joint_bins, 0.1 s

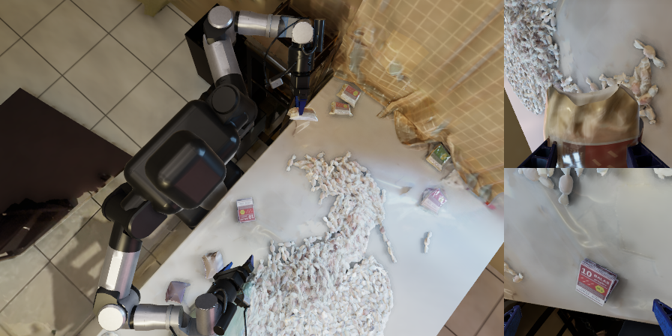R joints -43 -68 36 -106 -105 71 -32, 323 -131 170, -2 59 -81, -39 -75 -53, 97. L joints 69 46 69 -116 137 83 -102, 123 407 296, 47 -56 -68, -52 45 -73, 47. Camera 287 -33 1411, -13 15 -98, 75 67 0

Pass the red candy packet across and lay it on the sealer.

127 121 132 115 140 127 148 241 137 125 136 133 121 129 126 4
